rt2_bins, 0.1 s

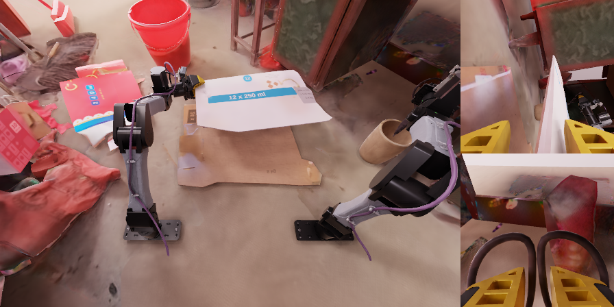R 381 -646 313, 73 -65 -21, -66 -75 0, 14. L 580 154 172, 37 -92 -9, -14 -15 98, 36. Camera -125 19 770, 51 1 -86, 1 -100 -1

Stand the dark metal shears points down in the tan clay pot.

0 125 131 119 126 127 128 255 128 128 128 128 128 128 255
